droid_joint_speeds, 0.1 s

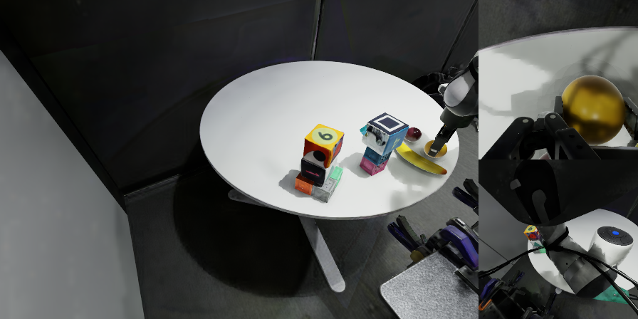R joints -32 50 0 -122 -4 172 -46, 446 -263 28, 0 0 -100, -32 95 0, 54. Camera 149 538 660, 66 -24 -71, -42 -90 -9

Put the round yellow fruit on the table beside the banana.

[0.05, -0.04, -0.05, 0.00, -0.02, -0.02, 0.00, 0.12]
